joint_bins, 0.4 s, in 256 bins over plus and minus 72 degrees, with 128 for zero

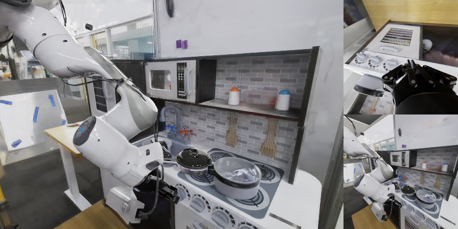R joints 34 56 -43 -123 155 155 -136, 535 -198 14, 57 -25 -79, 11 97 -24, 10. Camera 196 -467 405, 75 60 -27, 62 -78 -2

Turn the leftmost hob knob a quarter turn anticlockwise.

128 128 128 128 128 128 128 87
